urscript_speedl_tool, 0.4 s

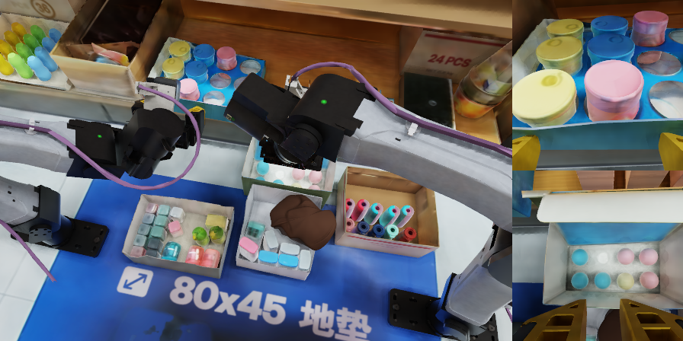R 59 502 318, 2 87 50, 98 8 -18, 17. L -162 536 436, 18 33 93, 98 3 -20, 75. Camera 703, 0 88 47, 100 0 0

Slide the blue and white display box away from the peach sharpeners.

speedl(in_tool([-0.007, 0.293, -0.046, -0.17, 0.09, -0.09]), a=5) # right
rq_move(207) # right
speedl(in_tool([0.023, 0.002, 0.077, 0.00, -0.01, 0.01]), a=5) # left
rq_move(46) # left
